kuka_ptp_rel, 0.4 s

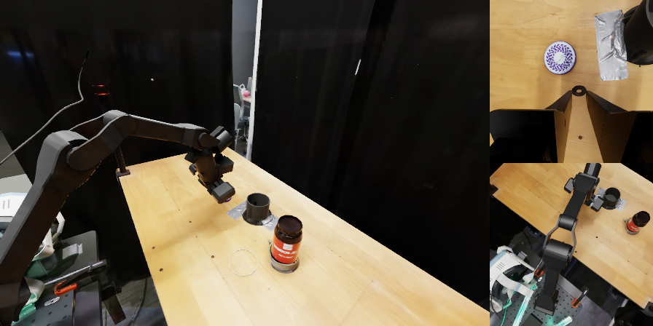R joints 22 130 107 -48 -4 16, 478 202 76, 28 19 -94, 14 -98 -15, 16. Camera 248 -321 485, 49 74 -46, 85 -53 4

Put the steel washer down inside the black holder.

PTP_REL {A1 -7.87, A2 9.04, A3 16.09, A4 0.88, A5 2.85, A6 -10.62}
GRIP(12.9)
